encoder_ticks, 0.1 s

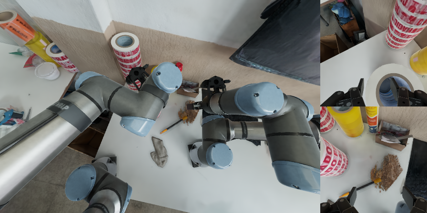R joints -17 -29 -132 -102 71 72, 249 -247 270, 34 0 -94, 0 -100 0, 87. L joints -126 -80 -115 -68 114 -75, 336 33 263, 32 27 -91, 64 -77 0, 55. Camera 77 7 751, 37 -12 -92, -15 -99 7
1859,1717,541,884,2856,2865,87,615,1137,736,1272,3346,1196,55

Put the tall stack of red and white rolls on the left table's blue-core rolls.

1859,1717,541,884,2856,2865,87,579,1138,701,1290,3353,1157,54
